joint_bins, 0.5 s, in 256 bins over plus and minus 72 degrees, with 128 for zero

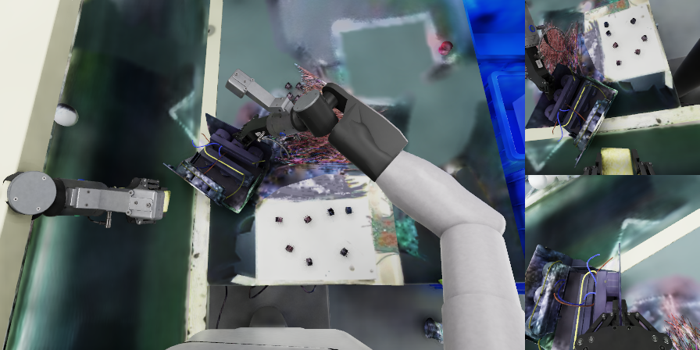R joints 58 21 -71 -70 55 45 23, 506 79 107, 16 65 -74, 85 -48 -23, 3. L joints 16 66 -14 -126 -3 19 -79, 310 231 195, 17 -44 -88, -97 9 -23, 46. Camera 157 8 848, 31 1 -95, 0 -100 -1

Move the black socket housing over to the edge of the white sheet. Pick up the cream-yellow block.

137 122 115 134 118 118 154 0 142 131 113 133 122 84 129 0
